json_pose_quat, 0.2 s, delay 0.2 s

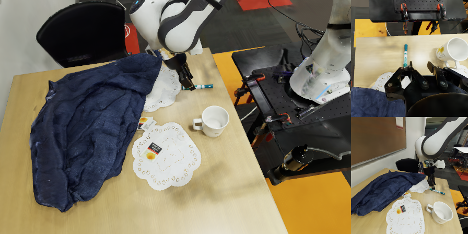R 452 -97 98, -45 14 -88, 14 99 9, 55. Camera 643 422 731, -13 -51 -85, -97 24 0
{"arm": {"position": [0.452, -0.097, 0.098], "rotation": [0.235, -0.056, -0.969, -0.061], "gripper": 0.055}}

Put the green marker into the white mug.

{"arm": {"position": [0.468, -0.139, 0.068], "rotation": [0.303, -0.077, -0.949, -0.031], "gripper": 0.054}}
